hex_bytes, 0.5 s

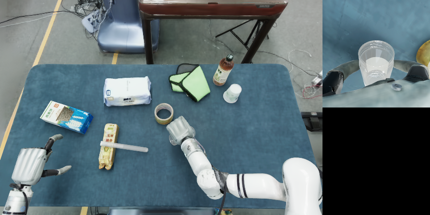R 66 818 222, 5 100 -5, -51 7 85, 54, tips -4 92 131, -11 139 145, -19 82 91, -37 86 78, -52 84 64. L -362 681 130, 39 78 49, -23 -44 87, 94, tips -39 68 141, -41 151 157, -7 82 92, 3 93 75, 22 93 73. Camera 895, -1 91 40, 100 1 0

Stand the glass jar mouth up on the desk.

7C77F1769769C66877ED1800800800800800800800800800800800800800800800800800800800800800000800800800800800800800800800800800800800800800
